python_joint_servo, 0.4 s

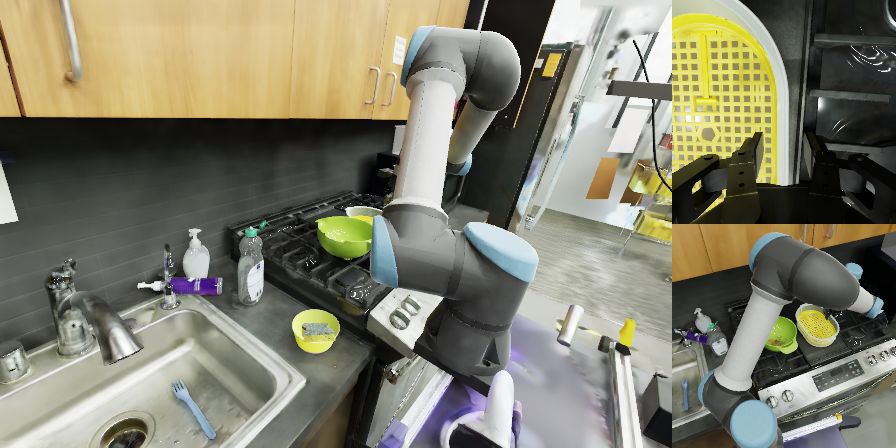R joints -242 -51 91 -128 -81 -69, 457 -504 292, 12 10 -99, 12 -99 -9, 34. Camera -53 525 708, 54 -74 -40, -77 -63 12
arm.servo_j([-4.232, -0.890, 1.590, -2.234, -1.413, -1.209])
arm.gripper.move(0.034)

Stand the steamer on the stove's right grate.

arm.gripper.move(0.000)
